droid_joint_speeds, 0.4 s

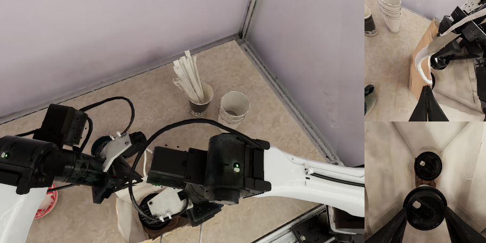R joints 57 117 128 -90 -4 -35, 216 -44 223, 4 20 -98, 100 3 5, 70. L joints -35 129 141 -93 47 41, 292 44 247, -33 -66 -68, -90 1 43, 2. Camera 153 -1 762, 39 -18 -90, -42 -91 0

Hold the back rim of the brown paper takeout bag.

[0.00, -0.02, -0.16, 0.10, 0.02, 0.00, 0.31, 0.00, 0.00, 0.00, 0.00, 0.00, 0.00, 1.00]
